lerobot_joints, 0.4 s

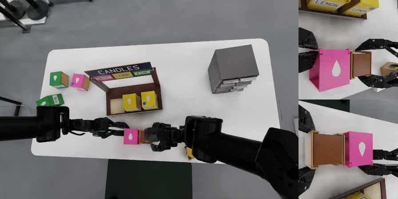R joints -99 -46 144 -109 -56 3 12, 333 -84 20, 0 60 -80, 100 0 0, 62. L joints 79 152 24 -99 70 -15 -8, 363 33 18, 1 -67 -75, -100 -2 1, 3. Camera 305 -201 861, 24 16 -96, 4 -99 -15
{"right_j1.pos": -99.1, "right_j2.pos": -45.8, "right_j3.pos": 144.0, "right_j4.pos": -109.2, "right_j5.pos": -55.9, "right_j6.pos": 3.0, "right_j7.pos": 12.3, "right_grip.pos": 66, "left_j1.pos": 78.6, "left_j2.pos": 152.0, "left_j3.pos": 24.1, "left_j4.pos": -99.0, "left_j5.pos": 70.2, "left_j6.pos": -15.1, "left_j7.pos": -8.4, "left_grip.pos": 3}

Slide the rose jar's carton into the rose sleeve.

{"right_j1.pos": -100.1, "right_j2.pos": -43.9, "right_j3.pos": 143.4, "right_j4.pos": -110.6, "right_j5.pos": -57.5, "right_j6.pos": 5.8, "right_j7.pos": 11.3, "right_grip.pos": 58, "left_j1.pos": 78.6, "left_j2.pos": 152.0, "left_j3.pos": 24.1, "left_j4.pos": -99.0, "left_j5.pos": 70.2, "left_j6.pos": -15.1, "left_j7.pos": -8.4, "left_grip.pos": 0}
